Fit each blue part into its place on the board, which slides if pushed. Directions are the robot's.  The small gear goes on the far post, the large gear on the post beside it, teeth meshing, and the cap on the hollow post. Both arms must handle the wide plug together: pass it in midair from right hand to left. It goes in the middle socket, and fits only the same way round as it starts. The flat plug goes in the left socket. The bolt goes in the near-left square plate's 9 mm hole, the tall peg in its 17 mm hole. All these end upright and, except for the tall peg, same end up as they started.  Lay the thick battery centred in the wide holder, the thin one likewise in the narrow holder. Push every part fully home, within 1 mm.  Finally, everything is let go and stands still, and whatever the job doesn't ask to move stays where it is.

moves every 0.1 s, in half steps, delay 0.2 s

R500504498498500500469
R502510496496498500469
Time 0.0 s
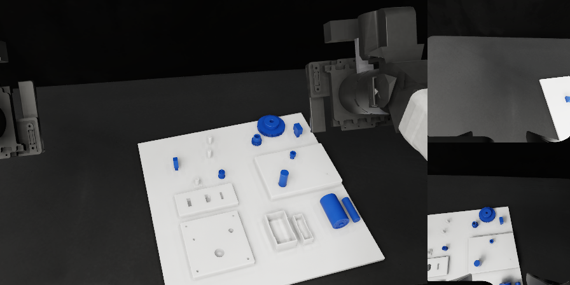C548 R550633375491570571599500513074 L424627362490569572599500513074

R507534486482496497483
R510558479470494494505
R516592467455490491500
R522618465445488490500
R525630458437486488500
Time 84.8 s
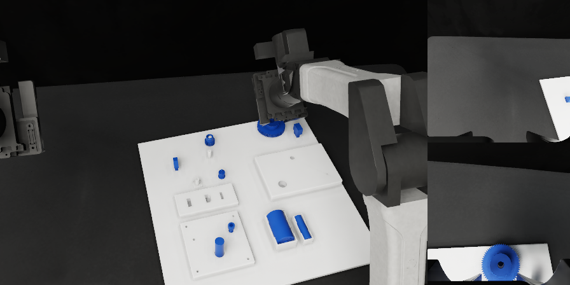C548 R533673417487578561598501520047 L424627362490569572599500513074

R501506518
R501508514
R499510514
R499512512
R499512510
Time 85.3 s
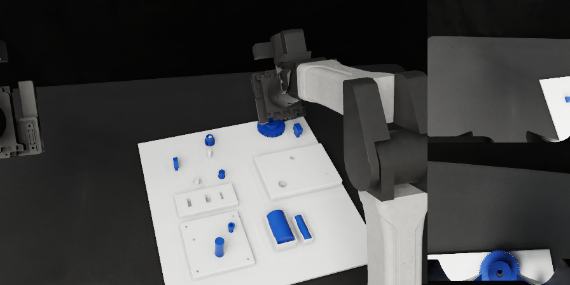C548 R533676419487578561598501520047 L424627362490569572599500513074

R499512508
R500512504
R500514504
R500512504
R500512504
R500510500
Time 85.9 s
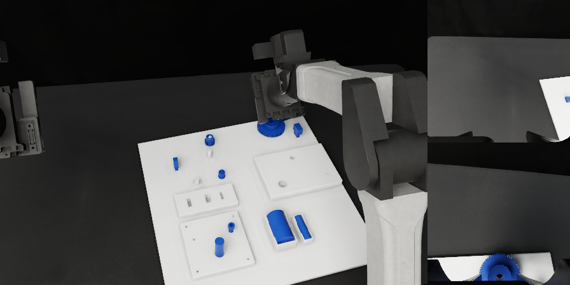C548 R533676420487577562598500520047 L424627362490569572599500513074

R500506500
hold
hold
hold
hold
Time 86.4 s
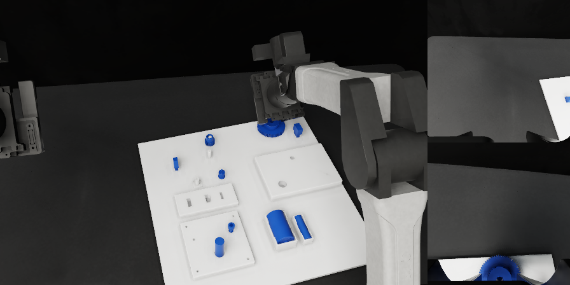C548 R533677421487577562598500520047 L424627362490569572599500513074

hold
R500504498
R500506498500502500460
R500506498500502500460
R500506496498500500468
R500506494498500500471
R500506494498500500471
R500506494498500500471
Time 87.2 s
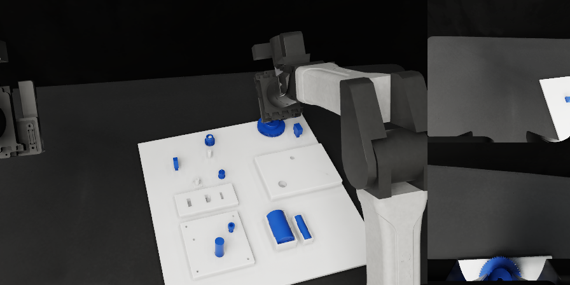C548 R533677421487577563598501520029 L424627362490569572599500513074

R500506494
R500506494
R500506494
R500506494
R500506494
R500506494
R500506494
R500506494
R500506494
R500506494
R500506494
R500506494
R500506494
R500498494
R500490494
R498464494
R499438492
R481424487502494500490
R463410489510490503490
R427410479518482505490
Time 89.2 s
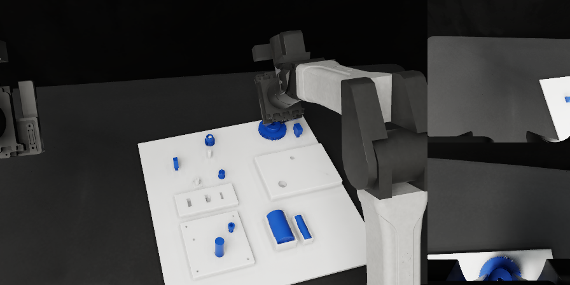C548 R534677418487580558598501520029 L424627362490569572599500513074

R394410466524472508490
R365418446524464508490
R356430436522460508490
R368438439522460508490
R382442444520464507490
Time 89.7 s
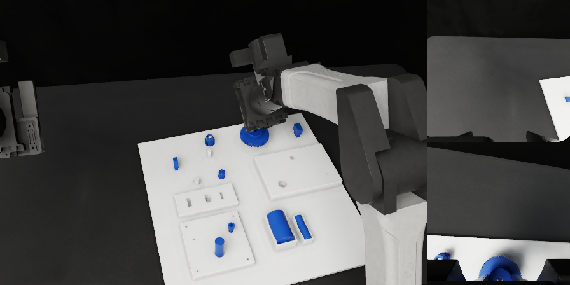C548 R520673409480579558595501532029 L424627362490569572599500513074

R410440462518472507490
R432438475518478507490
R443446484515482511490
R445454484511484513490
R449466486509486513490
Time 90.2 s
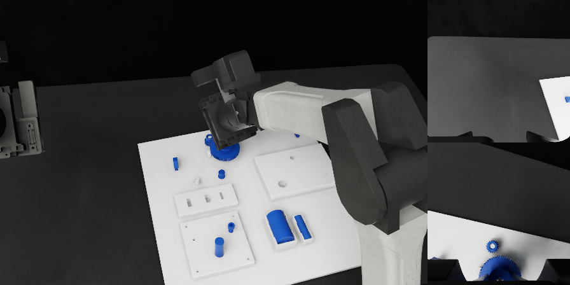C548 R506672401472576559588497547029 L424627362490569572599500513074

R451474487507486513490
R449480486505486512490
R449484486505486512490
R449486486503486510490
R449486486503486510490
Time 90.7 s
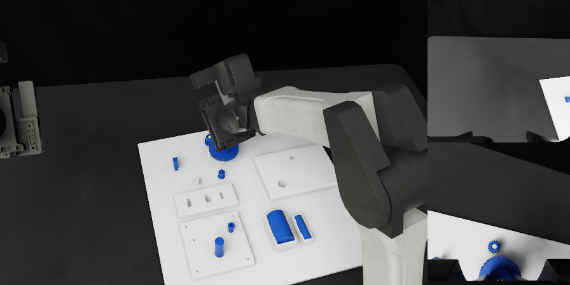C548 R506672401471574561588496547029 L424627362490569572599500513074

R449486488501486510490
R449486486501486510490
R449486488501486510490
R449486488501486510490
R451488489501486510490
R451488489501486510490
R451488489501486510490
R451488489501486512490
R451488489501486512490
R451488487501488512490
R451488487501488512490
R451488487501488512490
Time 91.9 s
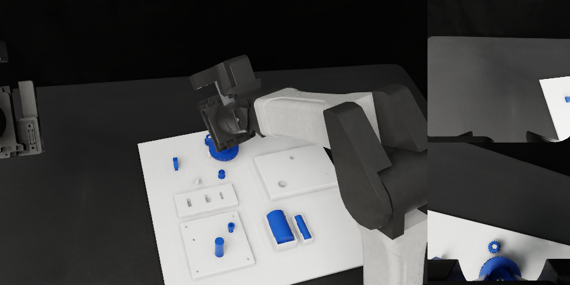C548 R506672401471574561588496547029 L424627362490569572599500513074

R451488487499488512490
R500500500500500500490
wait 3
R498492500
R498482500
R500464500
R500446502
R496444502
R491440509506500504490
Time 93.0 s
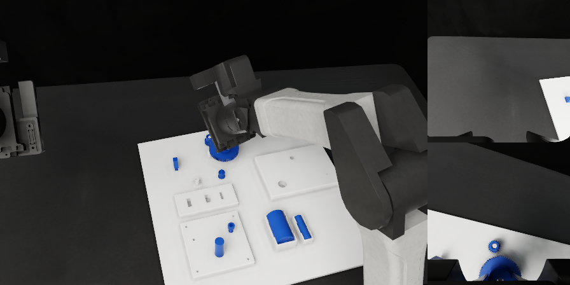C548 R506672400471575560588496547029 L424627362490569572599500513074

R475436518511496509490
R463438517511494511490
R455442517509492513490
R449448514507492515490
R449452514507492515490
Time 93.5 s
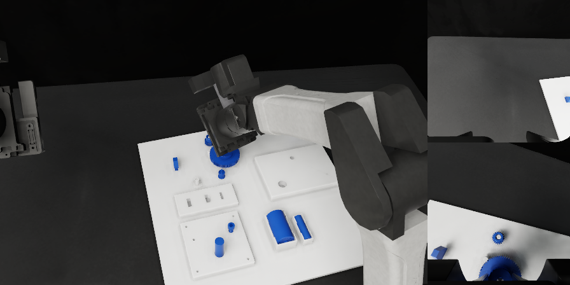C548 R506673397471578555587497549029 L424627362490569572599500513074

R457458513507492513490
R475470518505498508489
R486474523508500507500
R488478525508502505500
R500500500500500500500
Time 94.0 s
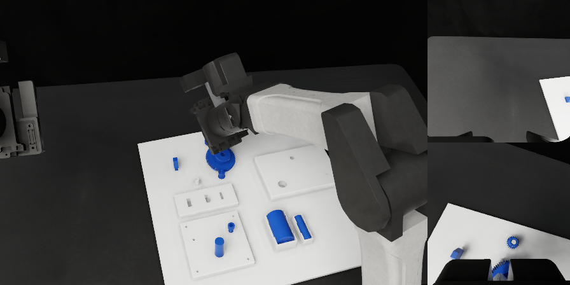C548 R500672395465577553585502553000 L424627362490569572599500513074

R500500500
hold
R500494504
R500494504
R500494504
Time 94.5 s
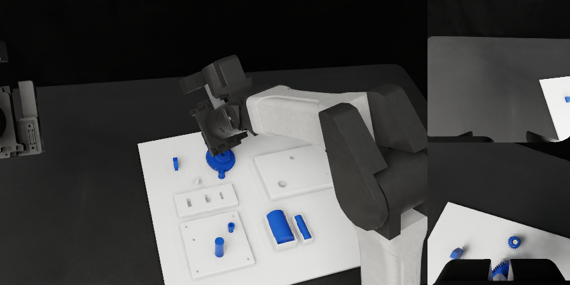C548 R500673395465578553584502553000 L424627362490569572599500513074

R500486504
R500476504
R498458506
R495436512508500505500
R497432518515502513500
R503432518521504519500
R518442505524508530540
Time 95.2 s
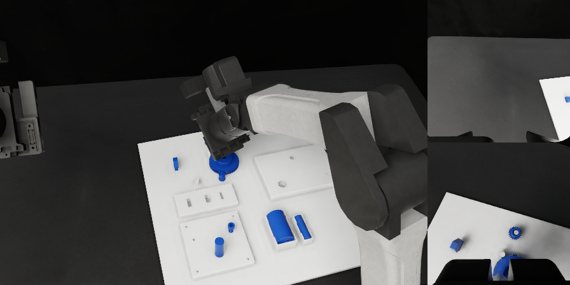C548 R501674393467581549584503554000 L424627362490569572599500513074

R535458488522512536540
R547472483517514537538
R545478481513514537517
R531476486510508529500
R517468491509506521500
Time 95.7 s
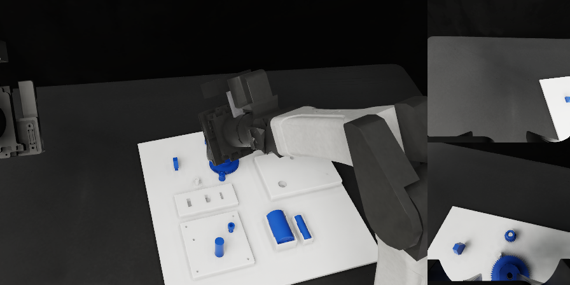C548 R505672392455565561586512550047 L424627362490569572599500513074

R508462501509504515500
R506458506509504511500
R507458511510504507500
R509458511510504507500
R509458513510504507500
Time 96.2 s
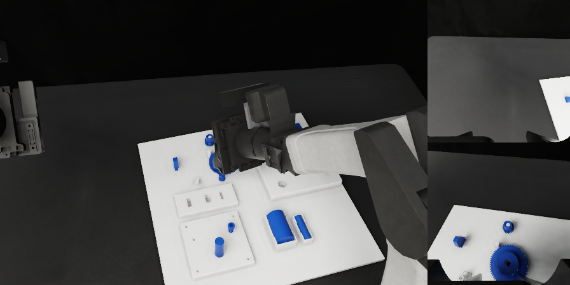C548 R506673389451562561585518549047 L424627362490569572599500513074

R507466511508504505500
R506482506
R502494502
hold
hold
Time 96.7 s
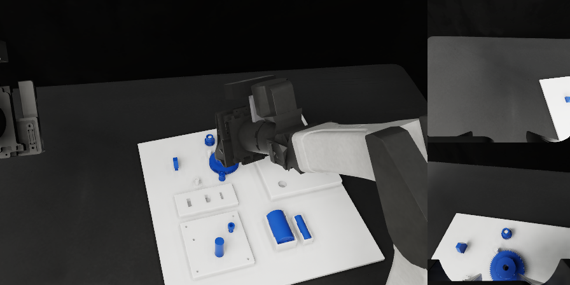C548 R507669390451559564586519548047 L424627362490569572599500513074

hold
R500500506498500494500
R499502510495500486500
R494502526488502469500
R485496547487502455500
R482504551493502457500
R485516541499500464500
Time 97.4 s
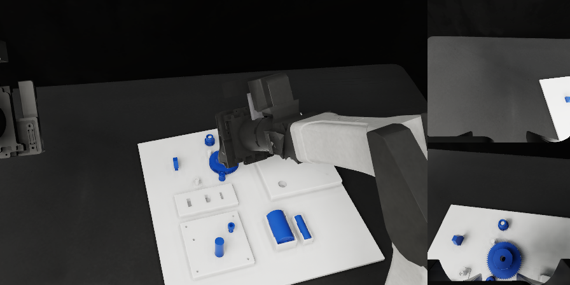C548 R508669390460571558588514544047 L424627362490569572599500513074

R494534524500500474500
R497544518501498482500
R495550512501498488500
R491552509499496490500
R494554500497496490500
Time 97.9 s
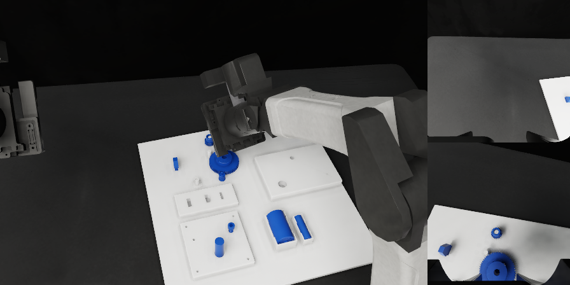C548 R507670395469575558590504543047 L424627362490569572599500513074

R494554494495496490500
R495548492495496492500
R497546490493496491500
R497548488493494489500
R497546488493494489500
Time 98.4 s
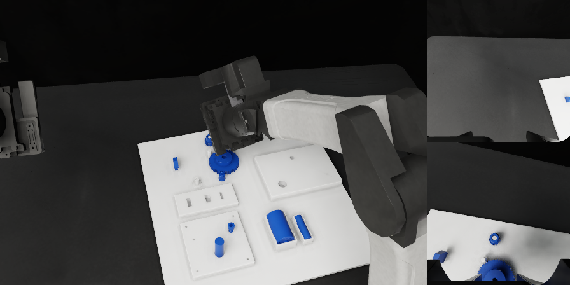C548 R507671397469574560590503543047 L424627362490569572599500513074

R497546488493496489500
R497540488493496491500
R499522492496498496500
R500506500
R500498502
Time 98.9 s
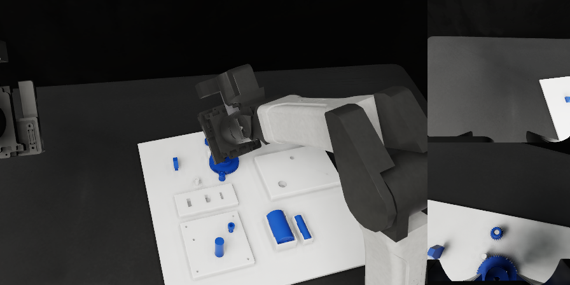C548 R507677395471577556589501545047 L424627362490569572599500513074

hold
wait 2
R498498500500500500460
R498498500500500500460
R498498500500500500468
R500498500500500500471
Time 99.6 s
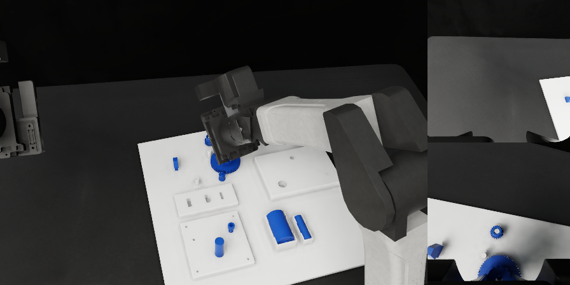C548 R507677395471577556589501545030 L424627362490569572599500513074

R500498500500500500471
R500498502500500500471
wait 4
R500490502
R500480500
R500454500
R498430502
R493418510508500505490
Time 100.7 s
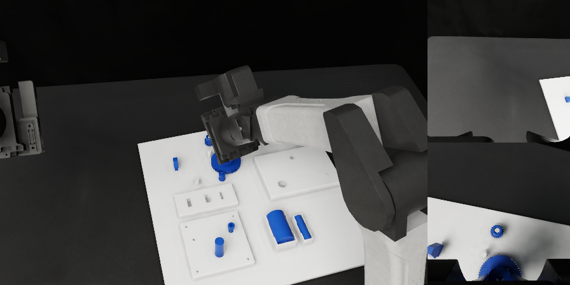C548 R507677394472579554589501545030 L424627362490569572599500513074

R487406519514498507490
R476412526519498509490
R468422528521496512490
R462436527521494512490
R458442527521494512490
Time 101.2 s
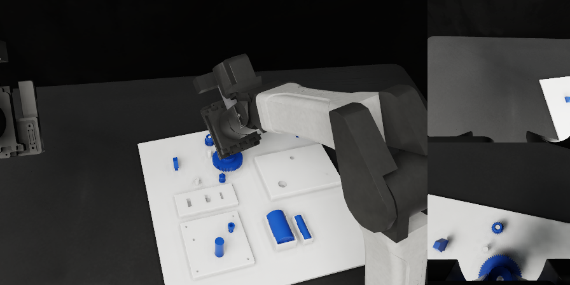C548 R507673393473581552589501545030 L424627362490569572599500513074

R460446529521494512490
R464452528519494509490
R474464522514496507490
R481474521512496507490
R487484519510498507490
